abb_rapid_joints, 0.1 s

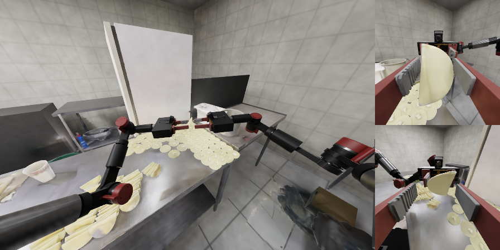R joints -15 67 26 -58 145 62 -76, 568 -46 322, -1 99 -12, 100 1 0, 56. L joints -137 -109 86 -74 -76 85 59, 572 9 314, 1 -99 12, -100 -1 0, 47. Torso joints 650. Base. Camera 100 2 583, 87 0 -50, 0 -100 0
T_ROB_R: MoveAbsJ [-15.2,67.5,25.6,-57.7,145.0,62.1,-76.5], vmax, fine, tool0;
T_ROB_R: g_MoveTo 55.9;
T_ROB_L: MoveAbsJ [-136.8,-109.2,86.0,-74.3,-76.0,84.8,59.4], vmax, fine, tool0;
T_ROB_L: g_MoveTo 46.8;
Set_torso [650.2];
Set_base [0.0,0.0,0.0];

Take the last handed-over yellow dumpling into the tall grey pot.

T_ROB_R: g_MoveTo 56.6;
T_ROB_L: g_MoveTo 44.3;
Set_base [1.9,-3.0,1.2];
